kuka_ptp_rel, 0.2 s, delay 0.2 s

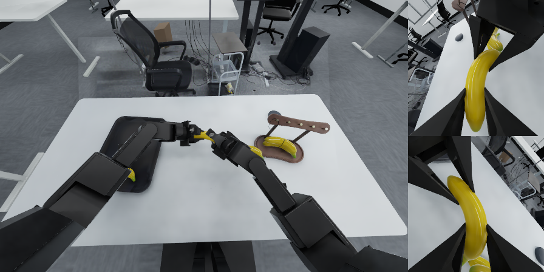R joints -2 11 30 -102 11 19 45, 496 -33 120, 68 36 -64, 69 -61 39, 33. L joints 21 -23 -34 86 -12 -54 -1, 516 32 125, 24 -80 -54, -91 1 -42, 30. Torso joints 20. Base. Camera 217 23 626, 51 0 -86, -1 -100 0

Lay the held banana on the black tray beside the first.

R: GRIP(72.0)
L: PTP_REL {A1 -0.22, A2 -0.04, A3 0.12, A4 0.47, A5 0.09, A6 0.50, A7 -0.59}
L: GRIP(0.0)
